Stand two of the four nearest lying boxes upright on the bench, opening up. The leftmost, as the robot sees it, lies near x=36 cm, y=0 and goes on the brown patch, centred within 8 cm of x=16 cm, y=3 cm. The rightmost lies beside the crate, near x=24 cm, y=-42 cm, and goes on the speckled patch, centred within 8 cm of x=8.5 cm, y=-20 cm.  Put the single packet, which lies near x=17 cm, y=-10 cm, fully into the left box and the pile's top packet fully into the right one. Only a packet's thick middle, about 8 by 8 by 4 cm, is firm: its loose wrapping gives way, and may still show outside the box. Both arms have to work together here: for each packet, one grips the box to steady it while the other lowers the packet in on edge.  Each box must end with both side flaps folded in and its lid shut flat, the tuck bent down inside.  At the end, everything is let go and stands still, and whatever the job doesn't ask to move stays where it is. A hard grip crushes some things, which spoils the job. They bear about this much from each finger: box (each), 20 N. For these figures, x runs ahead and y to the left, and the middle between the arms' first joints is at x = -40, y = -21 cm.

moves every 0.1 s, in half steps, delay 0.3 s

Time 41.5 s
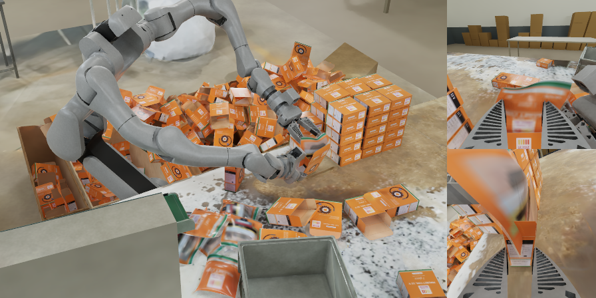C534 R573800663543559568562536430051e455732604 L586771666560542432425500434075e499672767

L503498497
L504496499
L504496499
L504496499
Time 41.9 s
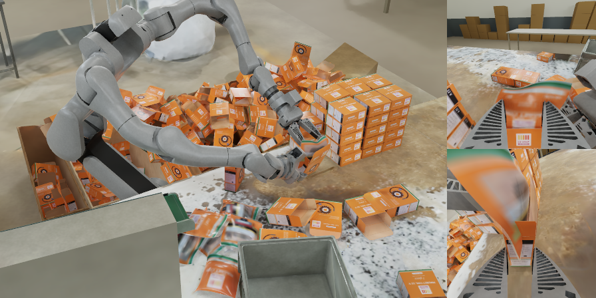C534 R573800663543559568561536430051e455732604 L586774666558548434425500434075e500669765

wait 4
L499512503
L496524506
L493532509
L493534509
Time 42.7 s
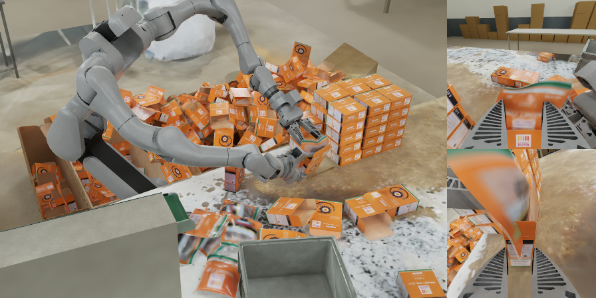C534 R573800663543559568561536430051e455732604 L586773665558548434425500434075e500669765

L493532509
L492528507
L496520506
L497512503500500500514
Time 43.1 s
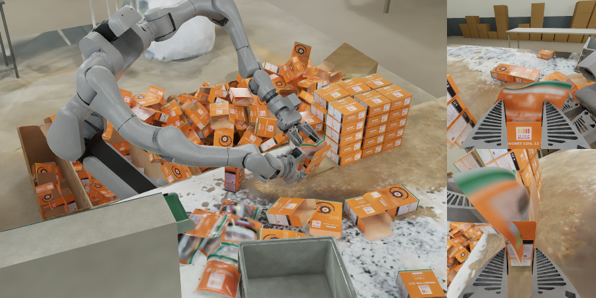C534 R573800663544559568561536430051e455732604 L585779667558548434425500434075e501672764

L498504501500500500510
L498502501500500500505
L496504501
L496506501
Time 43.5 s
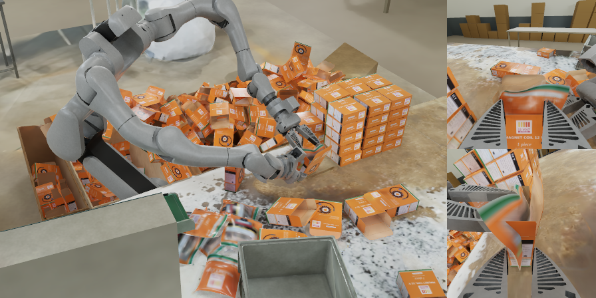C534 R573800663543559568561536430050e455732604 L584782667558548434425500434081e502674764

L498506501
L492494507
L488480513e477492532
L493484511e482496526
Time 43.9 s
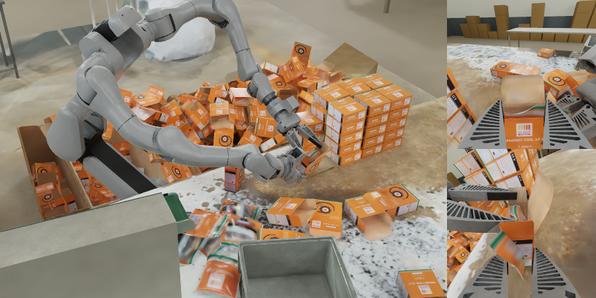C534 R573800663544559568561536430050e455732604 L584782667558548434425500434084e502674764

L501494508
hold
hold
hold
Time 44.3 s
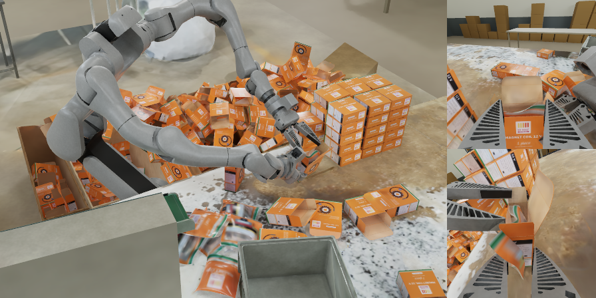C534 R573800663544559568561536430050e455732604 L583779669558548434425500434084e499673767

hold
R497502503494498496500 L494496507500502500495
R496502506488498491500 L491492510500502500495
R490504508488498490500 L490492512
R488506507490500491500 L491492510
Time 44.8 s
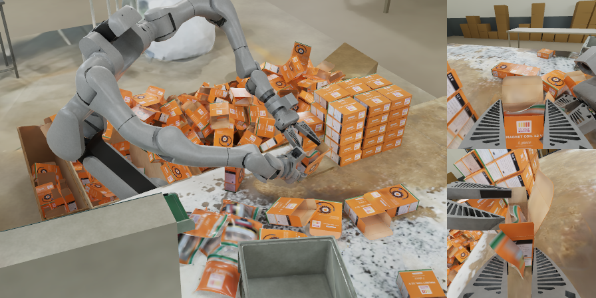C534 R574799663544559568562535430050e454733603 L583779669558548434425500434083e499673768

R489508506493500492500 L491494510500500500495
R489508504493498494500 L491494510500500500495
R491506503492498495500 L491494510500500500494
R493506505492500495500 L493494509
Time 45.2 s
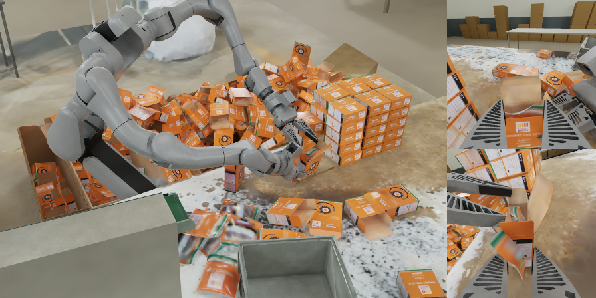C534 R573799664548561563564525427050e450736599 L581777671558548434424500434078e496672771

R493506505493500494500 L494496507
R491506505494500496500 L494496507
R492506503497500497500 L493498505
R492506503497498497500 L495498504
